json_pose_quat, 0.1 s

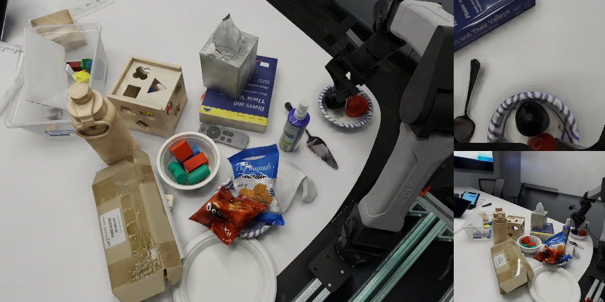R 268 -289 85, 32 10 -94, 16 -99 -5, 68. Camera 102 268 701, 34 -29 -89, -64 -77 0
{"arm": {"position": [0.268, -0.289, 0.085], "rotation": [0.040, -0.982, -0.072, -0.168], "gripper": 0.068}}

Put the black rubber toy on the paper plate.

{"arm": {"position": [0.275, -0.293, 0.064], "rotation": [0.025, -0.983, -0.075, -0.165]}}
